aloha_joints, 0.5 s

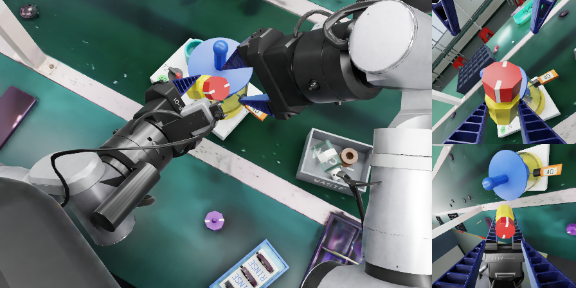R joints -89 -18 36 -52 -95 90 -42, 401 127 308, -18 60 -78, -4 -80 -60, 58. L joints -1 21 -42 -140 -49 82 76, 380 186 225, 91 22 -36, -5 -80 -60, 42. Camera 188 -68 869, 21 24 -95, 75 -66 0
[-0.009, 0.373, -0.740, -2.452, -0.858, 1.438, 1.325, 0.40, -1.549, -0.315, 0.635, -0.915, -1.651, 1.572, -0.738, 0.56]

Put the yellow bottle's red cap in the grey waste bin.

[-0.009, 0.373, -0.737, -2.453, -0.859, 1.435, 1.324, 0.29, -1.541, -0.262, 0.664, -0.878, -1.628, 1.536, -0.779, 0.51]
